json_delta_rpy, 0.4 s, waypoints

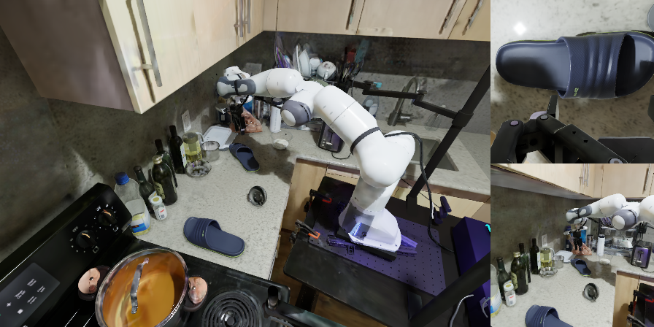R 679 -260 136, -22 13 -97, 75 -62 -25, 87. Camera 120 721 816, 37 -69 -62, -88 -47 0

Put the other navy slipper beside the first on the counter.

{"arm": {"position": {"x": 10.6, "y": 8.0, "z": -5.4}, "rotation": {"roll": 0.0, "pitch": -0.6, "yaw": -0.7}}}
